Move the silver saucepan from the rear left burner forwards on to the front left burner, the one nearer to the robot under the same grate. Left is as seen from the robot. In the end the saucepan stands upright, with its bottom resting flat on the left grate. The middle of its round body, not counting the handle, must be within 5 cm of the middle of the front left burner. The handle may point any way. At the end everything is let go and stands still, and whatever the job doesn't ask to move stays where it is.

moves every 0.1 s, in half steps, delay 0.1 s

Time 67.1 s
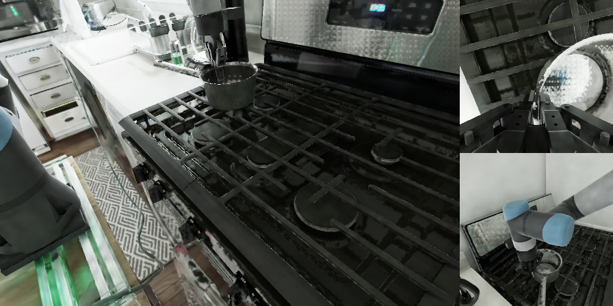C537 R484573428505599489540488409004

hold
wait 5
R499490498
R499478498
R496460495
R493448491
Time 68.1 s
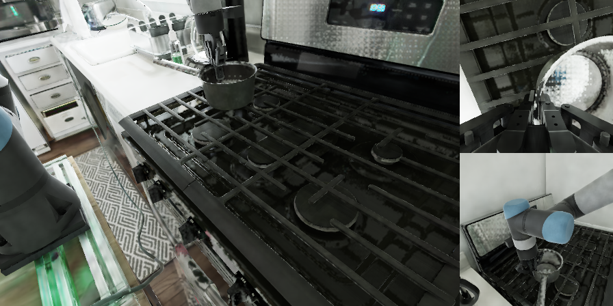C537 R483571428504599489540488409004

R496460495
R501478498
R505492503
R505492503
R503492503
R503492503
R502494501
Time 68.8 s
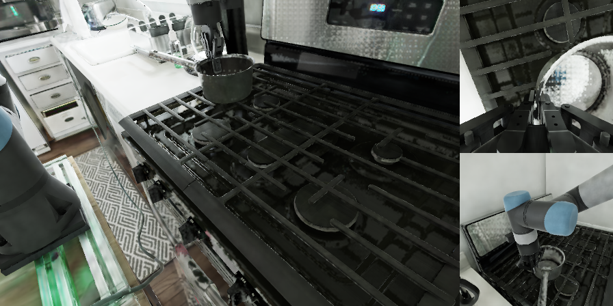C537 R483566427504599489539488409004

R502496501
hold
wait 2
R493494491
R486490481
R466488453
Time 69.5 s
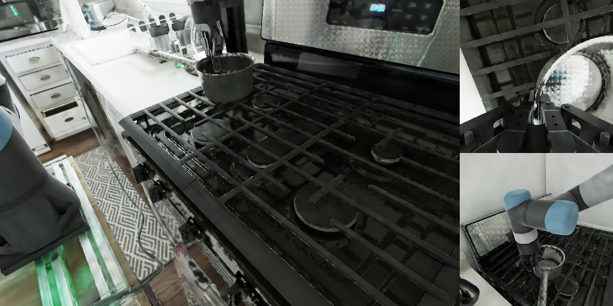C537 R482565426505599489540489409004

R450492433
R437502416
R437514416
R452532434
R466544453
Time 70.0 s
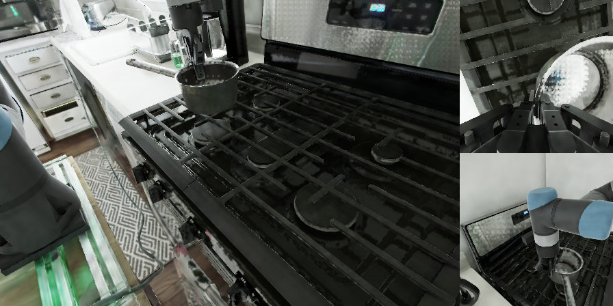C537 R470566410505599490540489409004

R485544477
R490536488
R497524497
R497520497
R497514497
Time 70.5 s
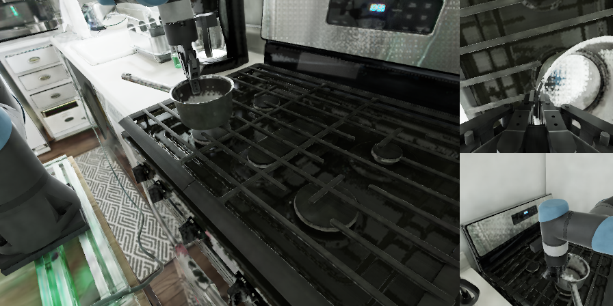C537 R468572407505599490539489409004

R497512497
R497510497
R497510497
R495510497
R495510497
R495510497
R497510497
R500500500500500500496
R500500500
